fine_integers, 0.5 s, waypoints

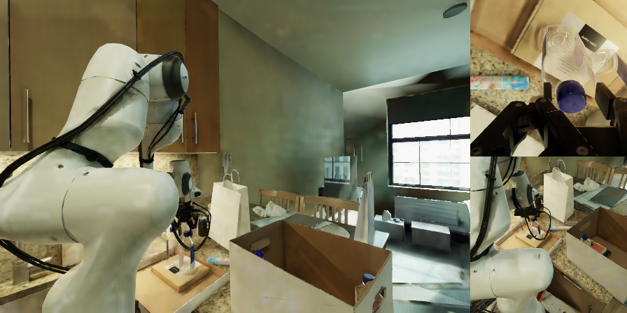R 456 348 201, 17 11 -98, -49 87 1, 46. Camera -105 -348 547, 81 59 0, 59 -81 -2
45637,34849,20090,-7464,28473,897,4633

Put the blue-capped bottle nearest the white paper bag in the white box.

46255,35015,20125,-7324,28475,709,3
